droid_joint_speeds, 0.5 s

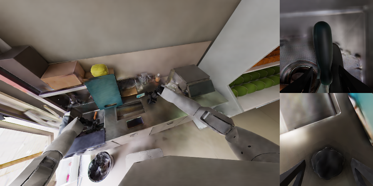R joints -35 -34 53 75 5 -31 59, 622 -126 31, 9 41 -91, 98 -20 1, 80. L joints 19 47 -41 -49 -12 -15 58, 483 491 -140, 2 -34 -94, -100 -7 1, 46. Torso joints -214. Base. Head -8 52. Camera 167 52 778, 60 -9 -79, -15 -99 0

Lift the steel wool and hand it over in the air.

[0.01, 0.02, 0.01, -0.06, 0.00, 0.04, -0.02, 0.86, 0.00, 0.00, 0.00, 0.00, 0.00, 0.00, 0.00, 0.48, 0.000, 0.000, 0.000, 0.000, 0.00, 0.00]
